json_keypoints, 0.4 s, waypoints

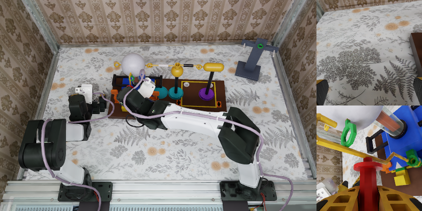R 321 140 187, 76 40 -52, -15 -67 -73, 15. L 385 327 76, 90 9 -43, 5 -99 -10, 93. Camera -171 2 959, 50 3 -87, 0 -100 -3
{"right": {"points": [230.0, 91.5, 249.2, 323.2, 151.5, 199.9, 318.0, 128.0, 174.2]}, "left": {"points": [276.8, 316.3, 127.6, 387.5, 270.5, 70.7, 382.0, 382.8, 81.8]}}

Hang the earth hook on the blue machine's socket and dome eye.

{"right": {"points": [225.5, 92.8, 248.1, 318.5, 146.4, 193.5, 315.6, 132.9, 179.0]}, "left": {"points": [276.9, 316.3, 127.7, 387.6, 270.5, 70.9, 382.1, 382.8, 81.9]}}
